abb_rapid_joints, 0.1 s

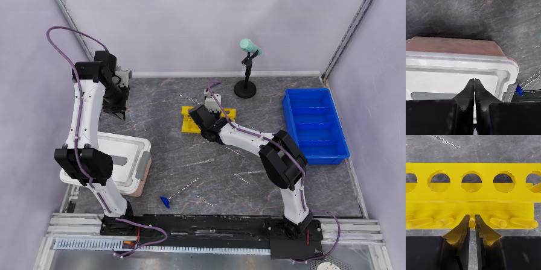R joints 46 117 85 -16 39 34, 413 -5 94, 81 -5 -58, -6 -100 0, 7. L joints 1 105 119 -91 1 5, 335 311 247, 24 -1 -97, -7 -100 0, 0. Camera -154 -13 967, 50 4 -87, 3 -100 -4
T_ROB_R: MoveAbsJ [45.9,116.6,84.7,-16.0,39.2,34.1], vmax, fine, tool0;
T_ROB_R: g_MoveTo 7.5;
T_ROB_L: MoveAbsJ [0.9,104.6,119.4,-90.7,0.7,5.0], vmax, fine, tool0;
T_ROB_L: g_MoveTo 0.0;

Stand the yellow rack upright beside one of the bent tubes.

T_ROB_R: MoveAbsJ [46.1,116.5,84.4,-16.0,40.2,34.5], vmax, fine, tool0;
T_ROB_R: g_MoveTo 0.0;
